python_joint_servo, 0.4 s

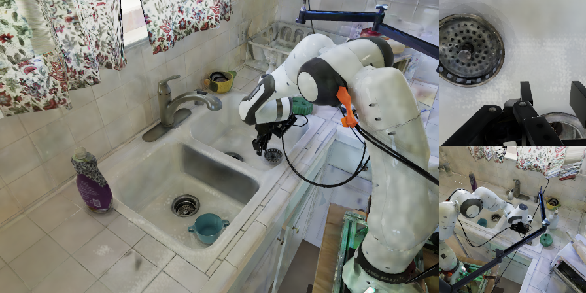R joints -27 36 -16 -112 17 146 -42, 446 -422 -98, 0 0 -100, 20 98 0, 37. Camera 214 564 761, 30 -70 -64, -92 -39 0
arm.servo_j([-0.473, 0.625, -0.287, -1.953, 0.305, 2.549, -0.735])
arm.gripper.move(0.037)

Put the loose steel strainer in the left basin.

arm.servo_j([-0.460, 0.670, -0.338, -1.890, 0.260, 2.510, -0.707])
arm.gripper.move(0.038)
